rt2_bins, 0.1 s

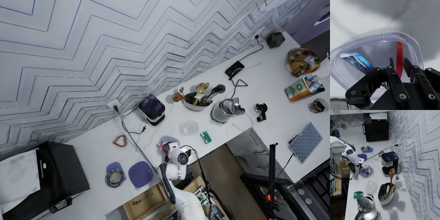R 462 -175 26, 25 9 -96, -31 95 1, 27. Camera 426 -112 1348, 24 -18 -95, -60 -80 0

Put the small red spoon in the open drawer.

0 128 128 127 128 129 128 254
